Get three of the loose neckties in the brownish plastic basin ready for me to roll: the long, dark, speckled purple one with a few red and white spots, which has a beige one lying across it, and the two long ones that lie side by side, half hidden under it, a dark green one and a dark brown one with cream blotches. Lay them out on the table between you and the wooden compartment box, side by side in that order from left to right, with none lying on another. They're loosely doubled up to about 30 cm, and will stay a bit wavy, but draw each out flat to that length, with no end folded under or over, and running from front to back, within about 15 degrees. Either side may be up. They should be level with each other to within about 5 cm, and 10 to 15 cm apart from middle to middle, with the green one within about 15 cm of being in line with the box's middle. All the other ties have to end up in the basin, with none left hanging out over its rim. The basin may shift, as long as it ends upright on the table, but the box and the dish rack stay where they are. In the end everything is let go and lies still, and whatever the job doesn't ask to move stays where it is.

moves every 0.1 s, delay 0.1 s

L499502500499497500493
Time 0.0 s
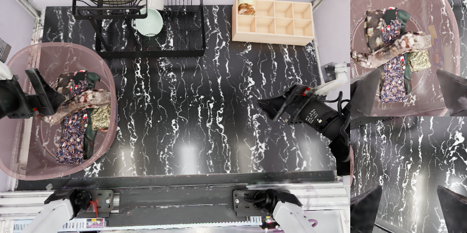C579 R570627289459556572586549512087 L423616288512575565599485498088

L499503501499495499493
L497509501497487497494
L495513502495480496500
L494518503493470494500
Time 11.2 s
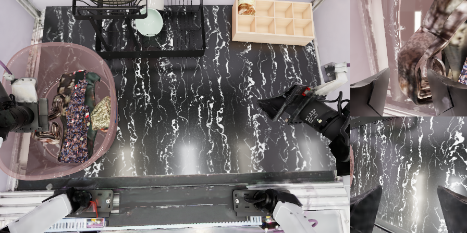C579 R570627289459556572586549512087 L389659277474592531597525505060

L500501498500500500526
L500501499500500500517
hold
hold
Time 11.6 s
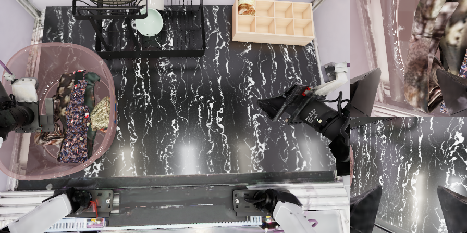C579 R570627289459556572586549512087 L390659277475592531597525505087

hold
hold
L503495500501500499500
L505489501502501498500
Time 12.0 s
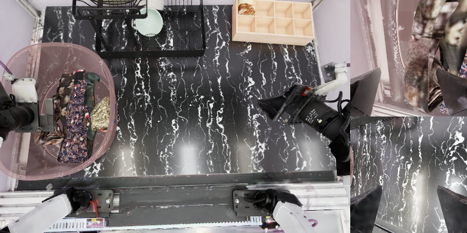C579 R570627289459556572586549512087 L390659277475592531597525505087

L512472506506502493500
L517456512509502489500
L529462535514504482500
L541478553517505477500
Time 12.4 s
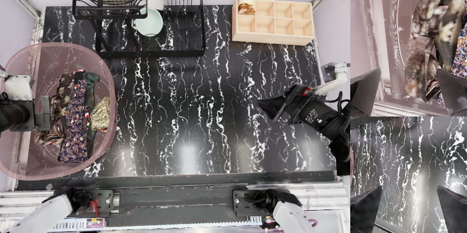C579 R570627289459556572586549512087 L391651279479590537598521505087

L548505560515505475500
L551521565514506474500
L544522565514504478500
L536515564516503481500
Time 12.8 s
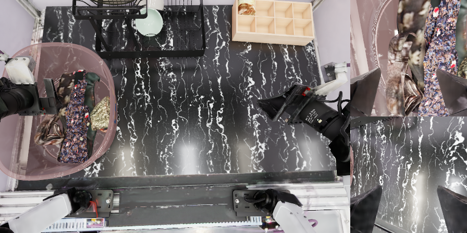C579 R570627289459556572586549512087 L402651293498588548600502502087

L529509557515502484500
L525506550514502486500
L520502540511501489500
L516499533510501492500
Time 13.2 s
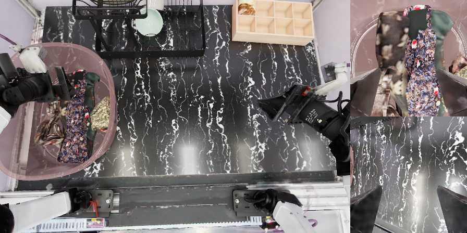C579 R570627289459556572586549512087 L410657307510582557599488500087

L512497524508501494500
L509496519506502495500
L507498514504502496500
L506499512503502496500
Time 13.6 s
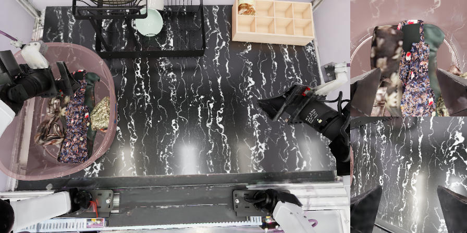C579 R570627289459556572586549512087 L411656310512579560599485500087

L506500511503501497500
L505500511503501497500
L504500510502501498500
L504499507
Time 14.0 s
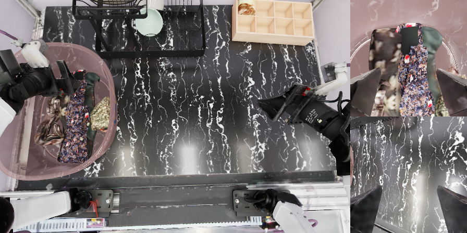C579 R570627289459556572586549512087 L412656312514578561599483499087

L503498504
L502498501
hold
hold
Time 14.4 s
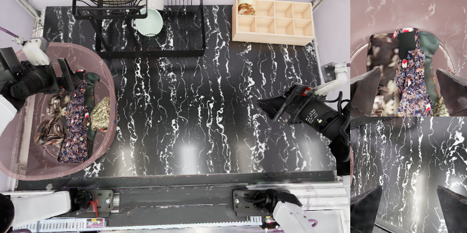C579 R570627289459556572586549512087 L413656313515577562598482498087

hold
L501505498
L502511498
L504522498
L506533496
L507542493
L506544492497499500500
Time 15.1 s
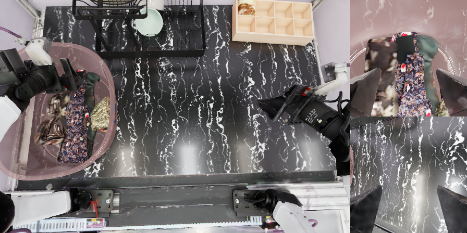C579 R570627289459556572586549512087 L414659315516576564598483497087

L503533494
L500524496
L499517496
L499517493497498501500
